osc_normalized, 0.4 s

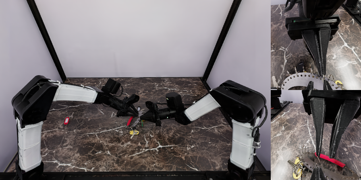R 276 -38 78, 0 96 -27, 100 2 5, 3. L 288 -2 97, -16 -85 -51, -98 18 1, 13. Camera -171 2 656, 76 0 -65, -1 -100 0

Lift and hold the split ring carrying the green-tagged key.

[-0.016, 0.007, 0.004, -0.002, 0.078, -0.153, 1.00, 0.000, 0.000, 0.000, 0.000, 0.000, 0.000, 0.72]
